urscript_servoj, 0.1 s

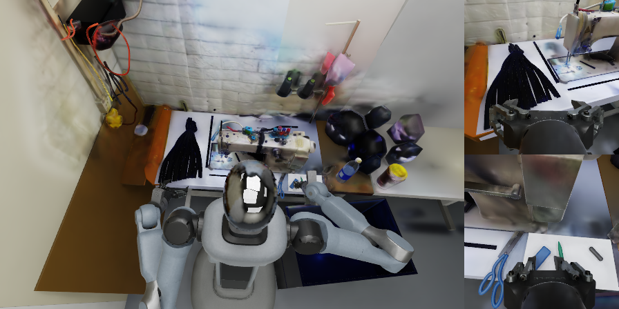R joints -78 17 15 122 87 -31 36, 391 -327 37, 52 4 -85, 9 -100 0, 34. L joints 110 -79 -72 -136 -13 34 44, 299 323 140, 77 -22 -59, -28 -96 -1, 103. Camera -196 44 1329, 50 1 -87, 6 -100 2
servoj([-1.3636, 0.3033, 0.2679, 2.1296, 1.5111, -0.5461, 0.6231]) # right
rq_move(170) # right
servoj([1.9170, -1.3826, -1.2632, -2.3809, -0.2313, 0.5971, 0.7634]) # left
rq_move(0) # left

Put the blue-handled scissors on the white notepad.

servoj([-1.1836, 0.5294, 0.1662, 2.1870, 1.6497, -0.6456, 0.9913]) # right
rq_move(168) # right
